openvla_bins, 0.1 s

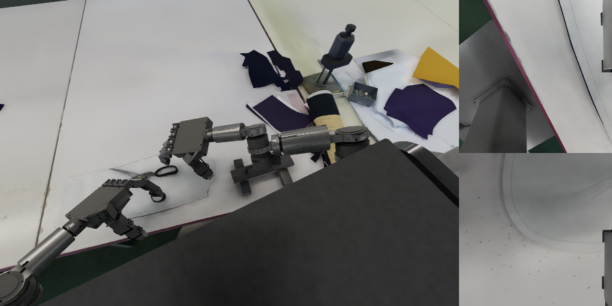R -117 40 744, 34 51 79, 53 59 -61, 151, tips -102 -2 163, -203 -163 124, -184 -190 127, -51 -80 41, -35 -101 42. L -283 213 633, 44 76 49, -28 -40 87, 124, tips -107 25 157, -172 157 137, -150 179 139, -47 84 40, -29 104 40. Base. Head -25 61. Camera 763, -1 -48 -88

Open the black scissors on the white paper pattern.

138 117 119 128 128 128 237 128 128 128 128 128 129 128 128 128 128 128 128 128 128 128 118 127 115 128 129 128 185 128 128 128 128 128 128 128 128 128 128 128 128 128 128 128 128 128 128 128 128
